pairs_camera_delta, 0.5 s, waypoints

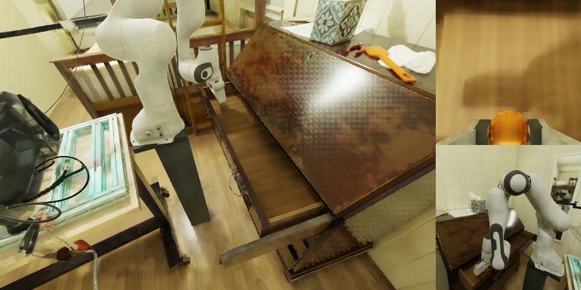R 5 -261 1052, 21 68 70, 31 64 -71, 30. Camera 772, -9 -71 -70

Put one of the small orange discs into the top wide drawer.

position x=+19 y=+23 z=+36 rotation rx=+1.5 ry=+1.9 rz=+0.9 grip=-30
